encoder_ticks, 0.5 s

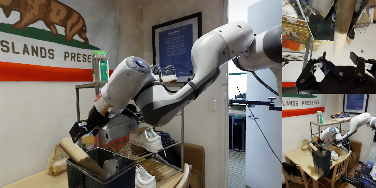R joints 15 12 22 -107 -61 146 76, 637 381 433, 73 0 -68, -2 100 -2, 77. Camera 138 710 606, 60 -80 -4, -80 -60 -2
2219,2189,2294,831,1357,3708,2911,77

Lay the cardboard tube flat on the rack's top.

2233,2316,2266,918,1268,3743,2975,78
